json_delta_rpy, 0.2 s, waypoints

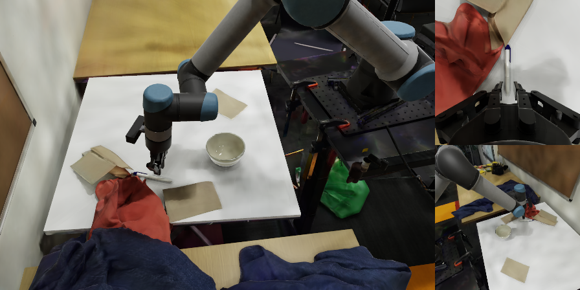R 725 20 66, 10 -6 -99, -53 -85 0, 22. Camera 758 761 912, -20 -66 -72, -96 29 0

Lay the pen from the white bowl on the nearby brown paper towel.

{"arm": {"position": {"x": -1.0, "y": 0.3, "z": -4.9}, "rotation": {"roll": 0.0, "pitch": 0.4, "yaw": -0.2}}}
